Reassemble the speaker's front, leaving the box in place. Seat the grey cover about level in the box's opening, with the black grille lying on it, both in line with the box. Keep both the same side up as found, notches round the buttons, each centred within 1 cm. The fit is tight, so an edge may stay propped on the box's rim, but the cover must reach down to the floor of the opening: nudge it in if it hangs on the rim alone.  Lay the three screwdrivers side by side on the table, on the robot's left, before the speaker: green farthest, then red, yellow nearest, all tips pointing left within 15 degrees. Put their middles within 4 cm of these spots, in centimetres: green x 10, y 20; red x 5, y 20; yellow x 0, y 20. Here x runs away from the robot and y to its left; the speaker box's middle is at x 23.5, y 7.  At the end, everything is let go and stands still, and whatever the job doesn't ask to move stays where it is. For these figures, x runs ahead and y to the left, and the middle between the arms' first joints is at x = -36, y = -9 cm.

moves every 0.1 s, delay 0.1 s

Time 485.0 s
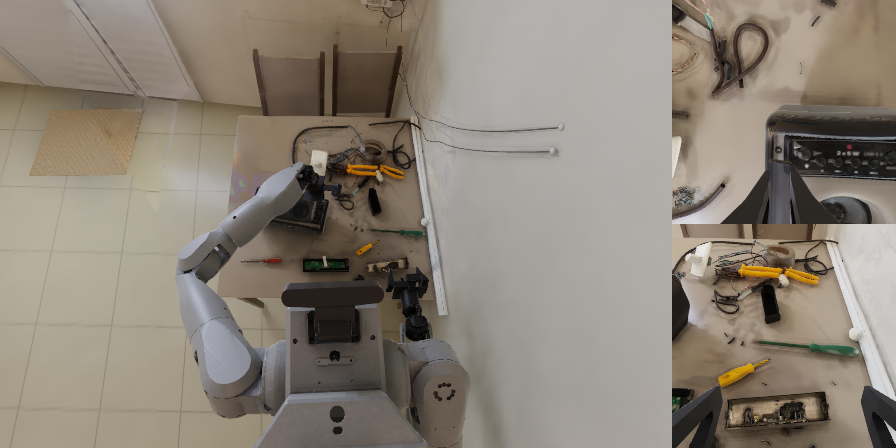C571 R561792307497540592600499504089e561767149 L489811381526597502481507402012e401759302

L500512501500499498490
L500509499
L500509497
L500509499
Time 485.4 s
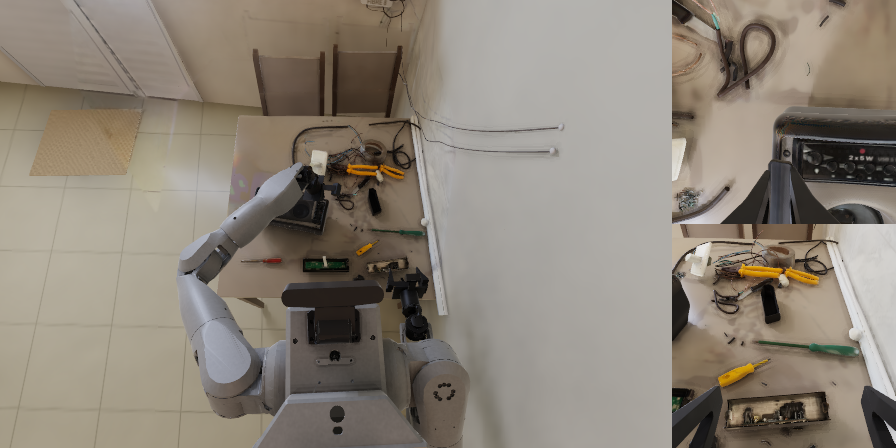C571 R561792307497540592600499504089e561767149 L489813383527596503482508402012e401760301

L500509499
L501509499
L501509499
L501507499501501500514
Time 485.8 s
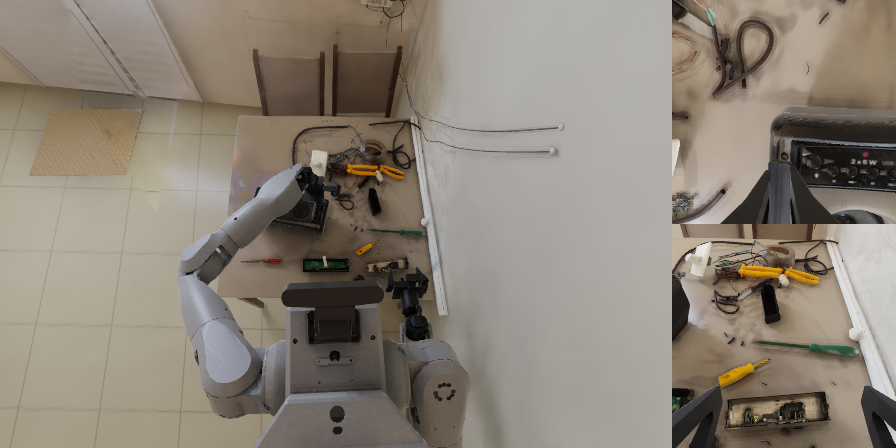C571 R561792307497540592600499504089e561767149 L489815383527596503482508402011e402761300

L501505499501501500512
L500504498500500500510
L500503498
L500503498
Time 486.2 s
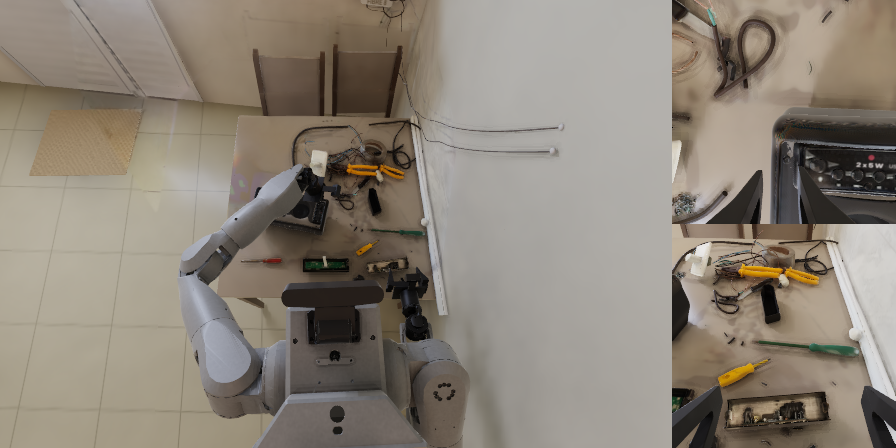C571 R561792307497540592600499504089e561767149 L489815383528596504481509402021e402762300

L500503498
L500502498
hold
hold
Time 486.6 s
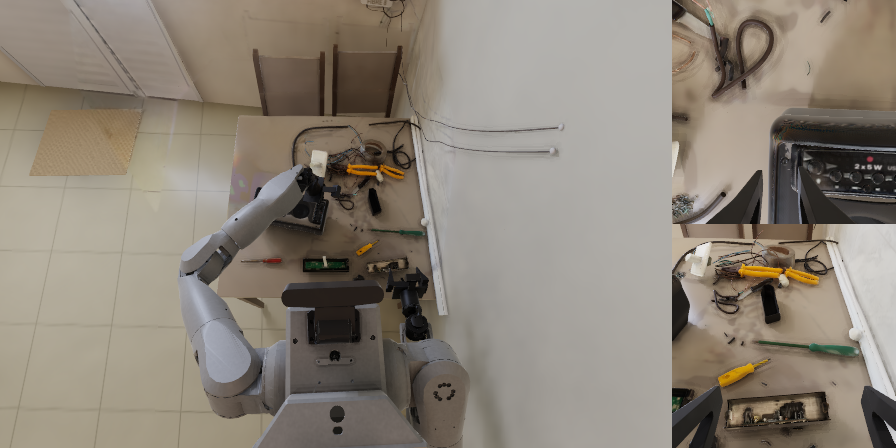C571 R561792307497540592600499504089e561767149 L489816383528596503481509402021e402762300

hold
L500492500
L500483500
L507473498
L512468498500500499500
L524480496500499497508
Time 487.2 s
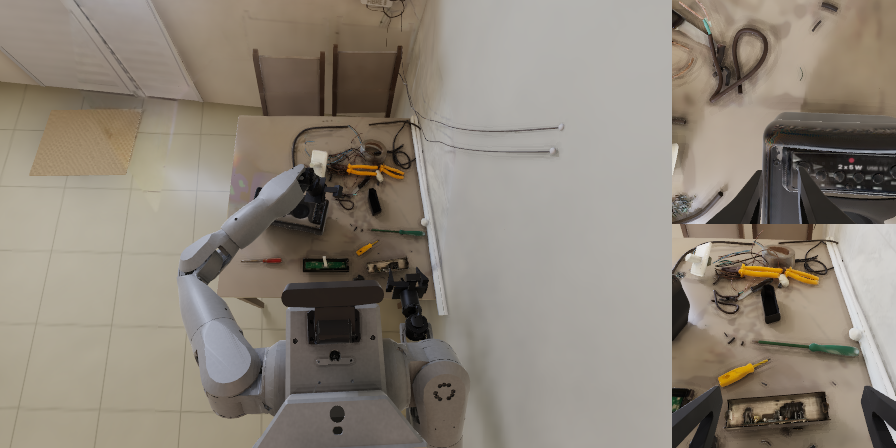C571 R561792307497540592600499504089e561767149 L491811381527596502481508402021e402761301

L532496493499499497508
L533506489498500497505
L535512483497500498507
L534512485498499498507
